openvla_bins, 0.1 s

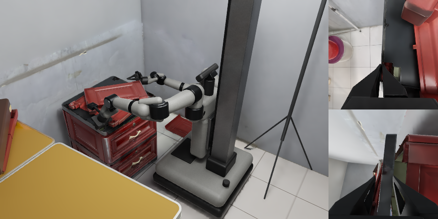R -247 -192 1987, -94 9 -33, -13 81 57, 41. L -371 100 1596, -46 58 67, 61 -34 72, 4. Camera 1483, 0 -83 -56

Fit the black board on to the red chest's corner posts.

132 128 130 128 127 126 117 128 128 128 128 129 127 0
